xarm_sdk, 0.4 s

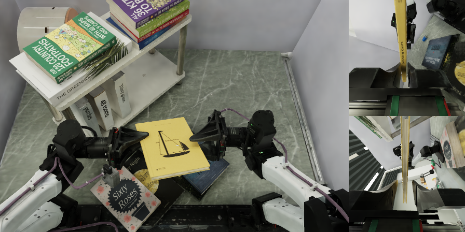R 151 -76 257, 1 100 0, -40 0 -92, 42. L 171 61 246, 1 -100 1, -40 -1 -91, 13. Camera -180 6 957, 52 -4 -86, -1 -100 4
right.set_servo_cartesian([151.4, -76.1, 257.2, -90.0, 23.5, -0.6])
right.set_gripper_position(416)
left.set_servo_cartesian([171.4, 61.5, 245.5, -89.7, -23.9, -179.7])
left.set_gripper_position(132)

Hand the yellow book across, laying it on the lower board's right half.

right.set_servo_cartesian([156.0, -125.4, 246.3, -90.8, 28.3, -1.9])
right.set_gripper_position(423)
left.set_servo_cartesian([166.5, 60.6, 249.4, -89.5, -23.2, -181.3])
left.set_gripper_position(0)
